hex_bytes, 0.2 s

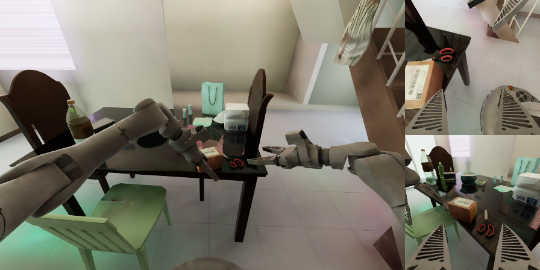R 243 444 582, -63 45 63, 71 0 70, 119. L 35 492 546, 53 83 17, 30 0 -95, 119. Base. Camera 623, 0 51 86, 100 0 0

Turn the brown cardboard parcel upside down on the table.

80080080080080080003180080080080080080002C8817FD808
